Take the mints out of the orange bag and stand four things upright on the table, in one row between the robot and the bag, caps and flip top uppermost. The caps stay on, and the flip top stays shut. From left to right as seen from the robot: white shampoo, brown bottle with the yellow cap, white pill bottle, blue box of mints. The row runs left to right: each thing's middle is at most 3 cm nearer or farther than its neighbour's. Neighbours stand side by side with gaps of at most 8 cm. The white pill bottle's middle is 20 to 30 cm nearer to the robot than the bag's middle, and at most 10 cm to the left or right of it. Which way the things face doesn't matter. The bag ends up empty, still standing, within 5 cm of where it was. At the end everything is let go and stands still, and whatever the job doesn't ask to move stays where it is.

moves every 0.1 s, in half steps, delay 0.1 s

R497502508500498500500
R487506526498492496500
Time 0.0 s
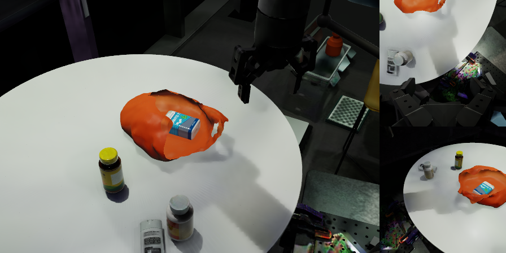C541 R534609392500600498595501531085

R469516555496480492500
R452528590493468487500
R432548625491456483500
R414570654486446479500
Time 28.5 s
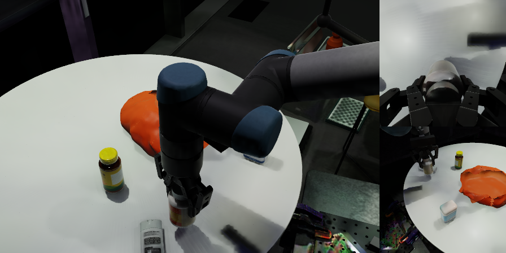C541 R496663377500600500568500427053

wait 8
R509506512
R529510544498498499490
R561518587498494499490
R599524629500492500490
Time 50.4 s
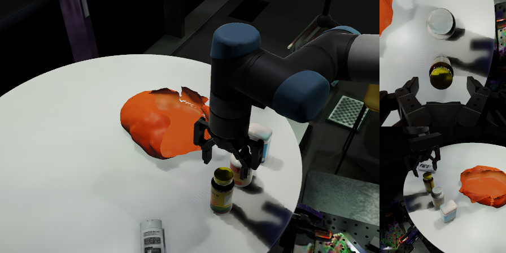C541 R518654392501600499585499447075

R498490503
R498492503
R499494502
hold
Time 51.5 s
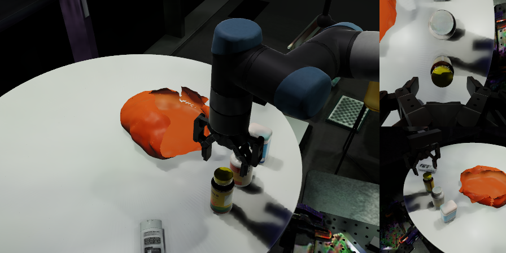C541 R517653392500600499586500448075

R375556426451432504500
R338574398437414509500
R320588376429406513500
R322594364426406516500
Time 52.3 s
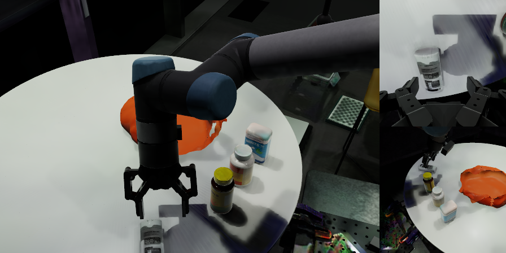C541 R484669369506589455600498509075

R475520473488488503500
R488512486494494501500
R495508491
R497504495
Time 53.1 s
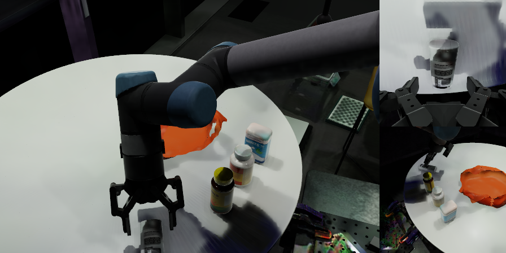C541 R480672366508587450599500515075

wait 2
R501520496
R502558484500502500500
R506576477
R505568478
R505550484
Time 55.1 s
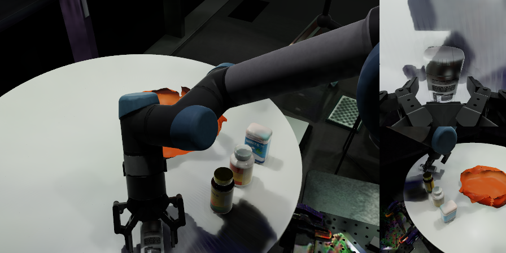C541 R481682363508586450599499514067

R499496502502500501473
R499496502502500501488
R500486503507502501500
R500474503514504498500
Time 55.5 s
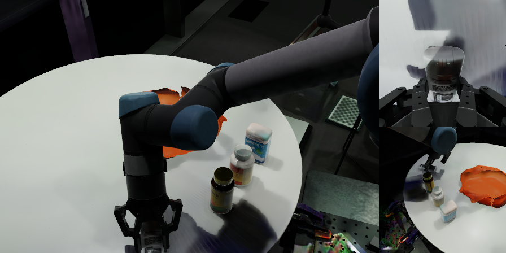C541 R481681363507586450599499514040

R502464504521508496500
R502470501518506496500
R500472503528510494500
R502476504536512493500
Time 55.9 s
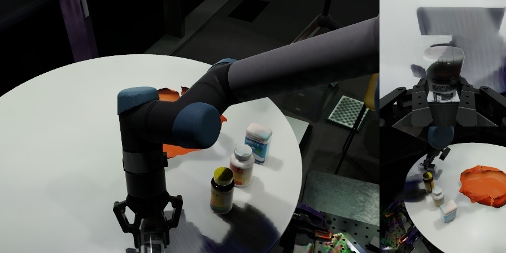C541 R481678363507590457599497511040

R502478504547516492500
R503480505554518489500
R505482504557520489500
R506482505558520487500
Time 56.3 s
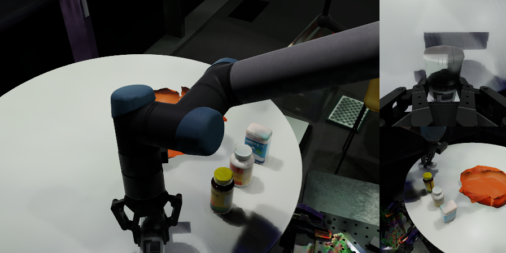C541 R481675364509596475600492503040

R506482505558520487500
R508480506560520489500
R508480506561520487500
R507478508560520489500
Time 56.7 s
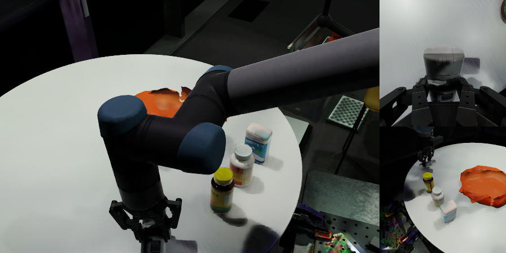C541 R482673365513599495599487493040

R505476507560520489500
R505476507560520489500
R505478507561520487500
R505478507561520487500
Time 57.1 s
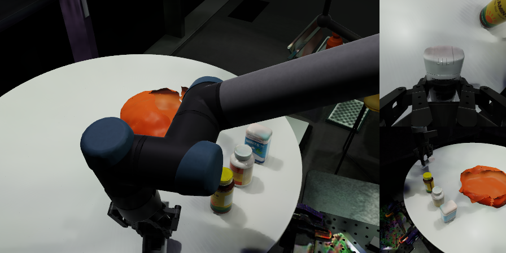C541 R483670365518597518597485481040

R505476507561520487500
R505474507561520487500
R503480505546514490500
R503488502531508494500
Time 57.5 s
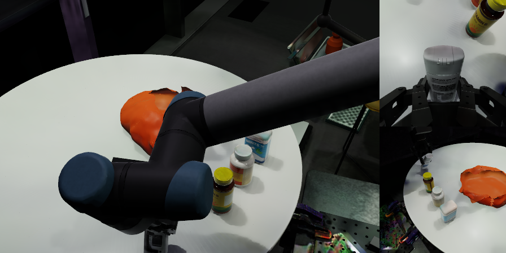C541 R484667366527587542594487467040

R502494501518504496500
R500498500510502497500
hold
hold
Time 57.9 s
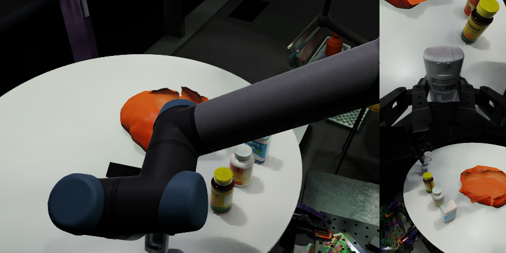C541 R484666367529583548593488465040

hold
hold
hold
hold
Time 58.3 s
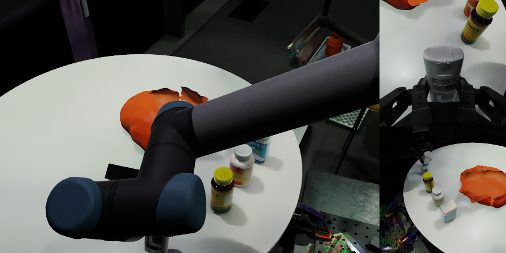C541 R484666367529582549593488464040

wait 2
R512504504504500498500
R542510515519502495500
R580514530540504491500
R616514543563504488500
R633508551577500490500
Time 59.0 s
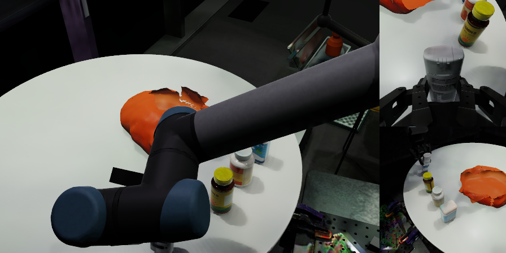C541 R488667368532578554592489463040

R630500549577496492500
R604494539567492496500
R570492525545492498500
R542492515528494500500
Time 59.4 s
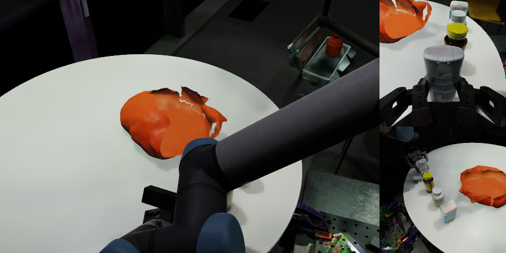C541 R504668374534555577592498461040

R522494507516496500500
R513496503507498501500
R509498502
R507498501
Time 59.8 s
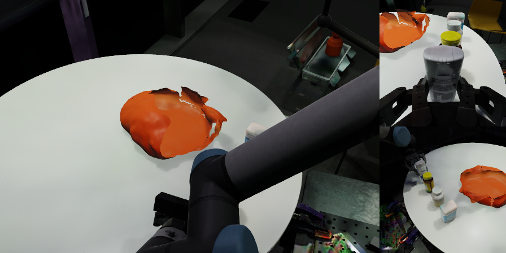C541 R506668375533550580593500463040

R504498501
hold
hold
hold
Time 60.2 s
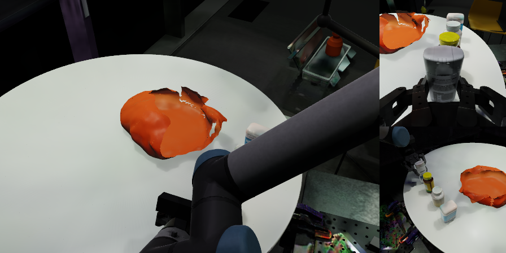C541 R507667375532549581593500463040

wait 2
R498502499
R498504499
R498506499
R498508499
R498510499
R500512500
R500512500
R500512500
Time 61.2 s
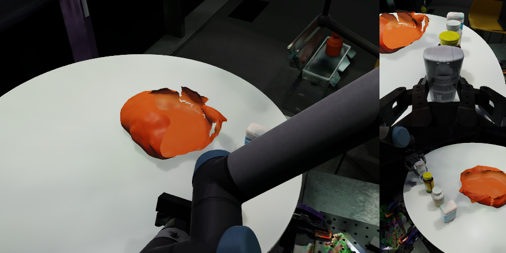C541 R507668375532550581593501463040

R501512498
R501514498
R501514498
R503512500
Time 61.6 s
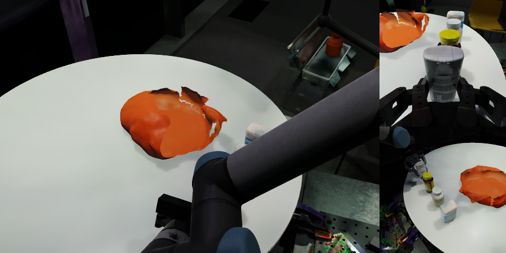C541 R507669375532550581593501463040

R503510500
R503508500
R500506500
R500506500
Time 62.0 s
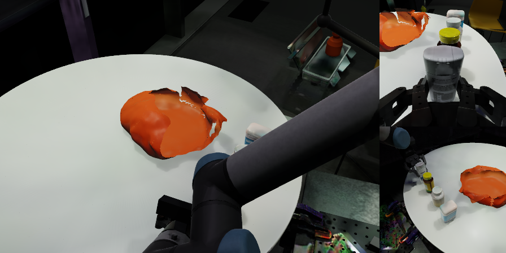C541 R507669375532550581593501463040

R500504500
hold
hold
hold
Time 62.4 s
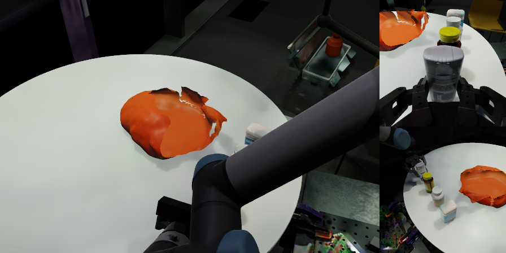C541 R507670375532550581593500463040

hold
R500498500500500500540
R500498500500500500540
R500498500500500500540
R500496500500500500540
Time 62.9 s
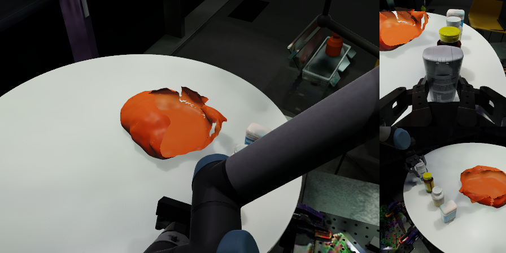C541 R507670375532550581593500463048

R500496500500500500537
R500496500500500500522
R496488492500500500507
R492478484
